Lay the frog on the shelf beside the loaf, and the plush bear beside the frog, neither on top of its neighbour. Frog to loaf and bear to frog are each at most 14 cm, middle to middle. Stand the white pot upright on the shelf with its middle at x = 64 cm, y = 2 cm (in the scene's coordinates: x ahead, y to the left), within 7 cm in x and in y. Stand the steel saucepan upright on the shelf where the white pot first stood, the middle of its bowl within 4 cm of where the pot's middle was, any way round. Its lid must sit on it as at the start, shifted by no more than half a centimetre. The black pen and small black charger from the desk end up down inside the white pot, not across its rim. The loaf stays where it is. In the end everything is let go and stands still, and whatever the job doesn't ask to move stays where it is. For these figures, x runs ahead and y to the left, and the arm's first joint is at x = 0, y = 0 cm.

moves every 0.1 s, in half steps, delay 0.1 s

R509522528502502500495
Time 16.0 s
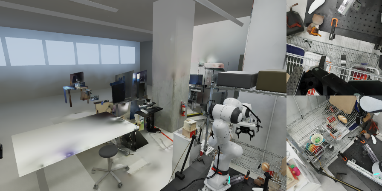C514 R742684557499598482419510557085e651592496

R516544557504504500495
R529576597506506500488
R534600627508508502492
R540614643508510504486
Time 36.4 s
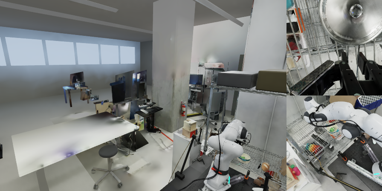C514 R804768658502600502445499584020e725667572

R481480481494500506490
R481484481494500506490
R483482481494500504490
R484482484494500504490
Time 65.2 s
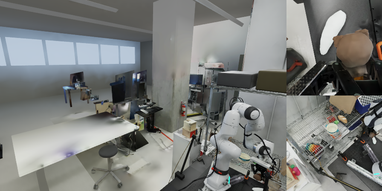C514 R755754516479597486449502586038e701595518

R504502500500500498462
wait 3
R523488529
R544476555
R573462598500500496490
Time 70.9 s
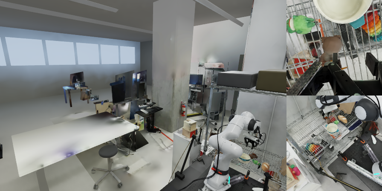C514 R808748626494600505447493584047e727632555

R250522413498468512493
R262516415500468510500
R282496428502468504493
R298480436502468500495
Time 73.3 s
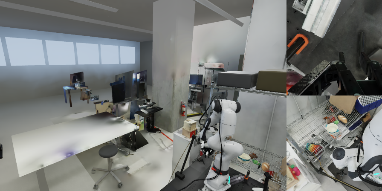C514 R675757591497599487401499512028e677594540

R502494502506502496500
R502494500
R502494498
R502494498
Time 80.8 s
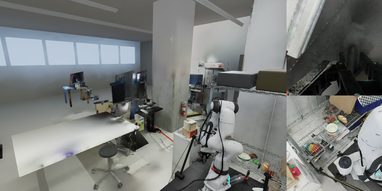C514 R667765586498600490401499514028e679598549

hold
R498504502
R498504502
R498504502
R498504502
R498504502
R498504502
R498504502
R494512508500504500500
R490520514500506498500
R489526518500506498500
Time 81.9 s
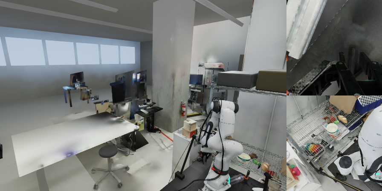C514 R667765586498599490401499515028e679598550

R485530520
R486530516
R490530512
R492526510
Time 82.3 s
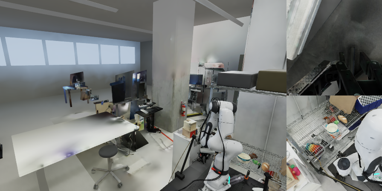C514 R666769587498599489401500516028e678601554

R494520510
R494516510
R494512508
R494508508
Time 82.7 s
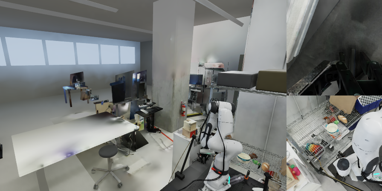C514 R666771587498599489401500516028e678602557

R494508508
R494508508502502500472
R494508508502502500472
R494508508502500500475
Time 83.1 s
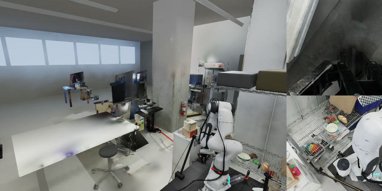C514 R666771588499599489401501516012e678602557

R492504506502500500485
R492504506502500502491
R492504506502500502491e506504506
R492504506502500502491
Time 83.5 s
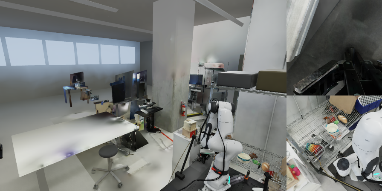C514 R666771588499599489401500516009e678602557

R492504504
R494504504
R494504504
R494504504
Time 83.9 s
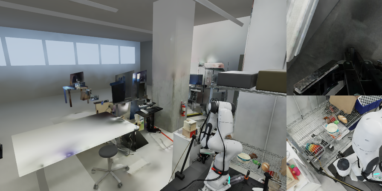C514 R666771588499599489401500516009e678602557

R494504504
R496504504
R496504504
R496504504
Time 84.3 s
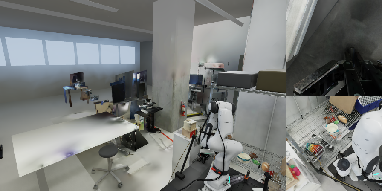C514 R666771588498599490401500516009e678602557

R496504502
R496504502
R498504502
R498504500
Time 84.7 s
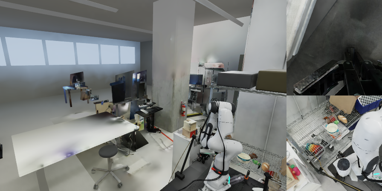C514 R665771588498599490401500517009e679602557

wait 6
R500484502
R502464504
R518444511502500496491
R544426513502500490491
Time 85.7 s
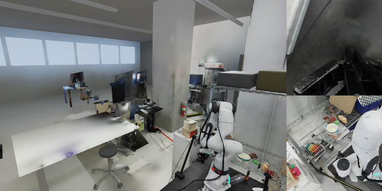C514 R663769590495599491402497518009e680601555

R562424516504500486491
R570430512504500484491
R556448498502500486491
R539464483500498490491
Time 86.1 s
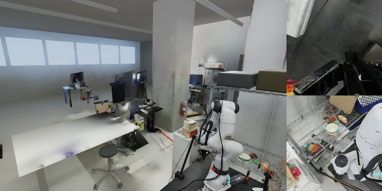C514 R670762596499600495402500519009e680598548

R523474477498498492491
R517480474496498494491
R517482476496498494491
R517482478496498494491
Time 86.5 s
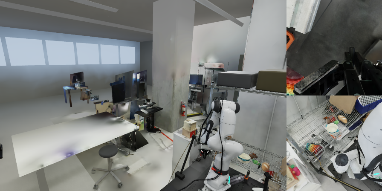C514 R671761595500600494402501519009e679596545

R514482484498498494491
R510484492
R506488498
R500494500
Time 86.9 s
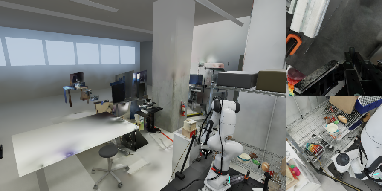C514 R673759592503600494402504519009e678595543

R496498502
R494502502
R496504502
R498504502
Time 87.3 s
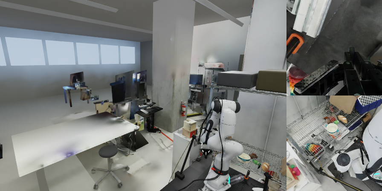C514 R673758592503600494402504518009e677594541

R500504502
R500504502
R500504502
R500504502
R500504502
R532486511500500498491
R563468522500502494491
R611446533500502488491
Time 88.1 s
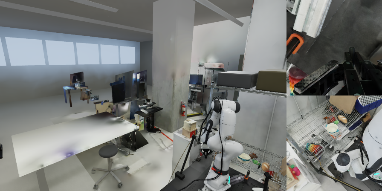C514 R675758593503600493402505519009e677594540

R649430542502504486491
R675432543500504486491
R685440539498506490491
R687458534496506496491
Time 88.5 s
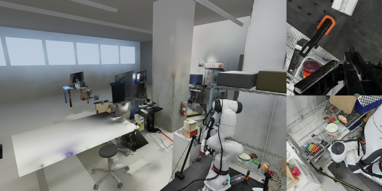C514 R701748600510599493403511522009e679593536

R685474529494506502491
R685490525494504506491
R683502523494502508491
R685512521496500510491
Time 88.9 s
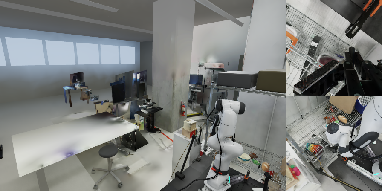C514 R728743603508599490404511525009e687595537

R688516518496498510491
R690518514498494512491
R690520512500492512491
R692526510500492512491
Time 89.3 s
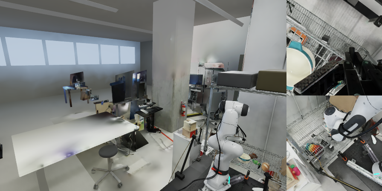C514 R752744603504599489403507523009e697599541

R692530508500490512491
R684556505502490510491
R676580505502490510491
R630616506502492508491
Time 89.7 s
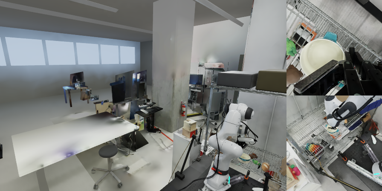C514 R778747603501599490402503519009e710609545

R588642509500494506491
R548638509
R530622513
R526590511
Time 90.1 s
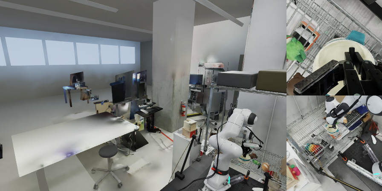C514 R785766603496599489401498517009e722621550

R526564507
R526536505
R526518503
R524510501
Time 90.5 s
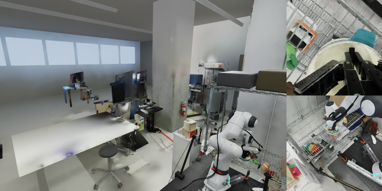C514 R786773604496599489402498517009e725627552

R522506499
R520506497502498496519
R518508497502498496519
R516508496502498496519
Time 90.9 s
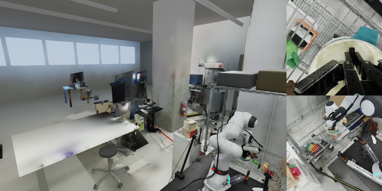C514 R788773604497599490401499517022e726628553

R512508496500498498510
R506506496
R504502498
hold
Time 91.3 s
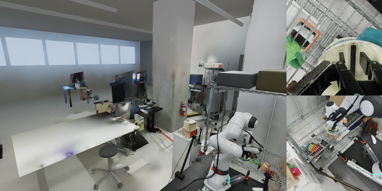C514 R789774603498599489401500516028e726628553

hold
R498498502
R496498502
R496498502
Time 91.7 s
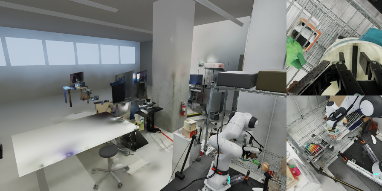C514 R789774604498599490401500516028e726628552

R496498500
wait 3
R498480498
R498462498
R496422498500502500500
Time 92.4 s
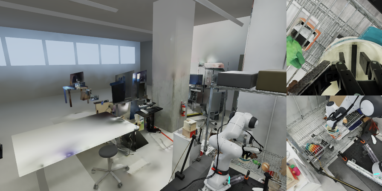C514 R790773604498600491401500516028e726626551

R492384496
R452360487496520508505
R413352477492536514505
R363384470491558522514
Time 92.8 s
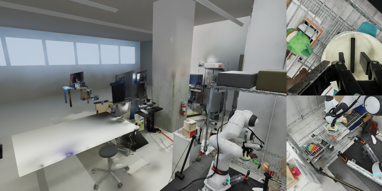C514 R788758605496599489402498522033e722620548

R329420467491574528510
R313456464493582530515
R309478462493586530507
R311488464493588530513
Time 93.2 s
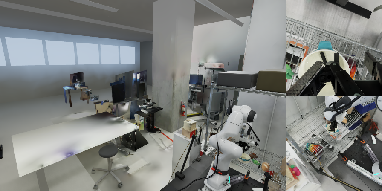C514 R762750601476597492421485560051e712609543

R313490464493590530506
R317488469495590530512
R323488469495590526507
R329488471495590524512
